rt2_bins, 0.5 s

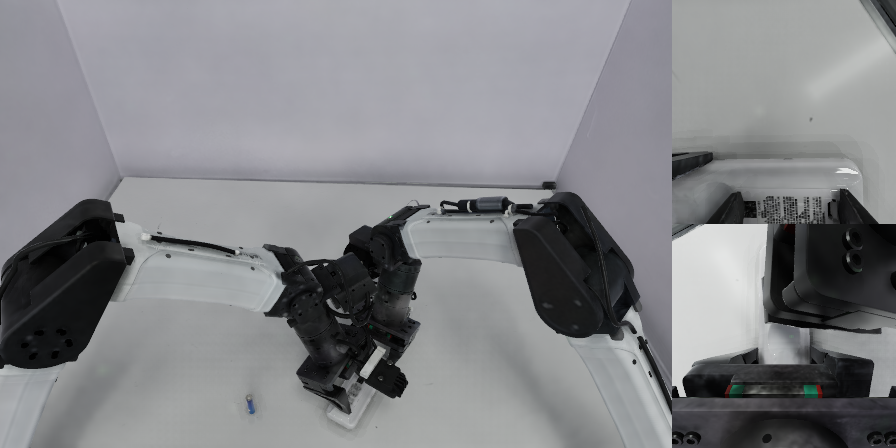R 240 -63 17, -40 21 -89, 49 87 -2, 50. L 181 -31 38, -17 -40 -90, -85 53 -7, 55. Camera -165 1 671, 76 0 -66, 1 -100 2

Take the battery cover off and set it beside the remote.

0 128 128 128 128 128 128 151 127 130 125 126 149 133 110
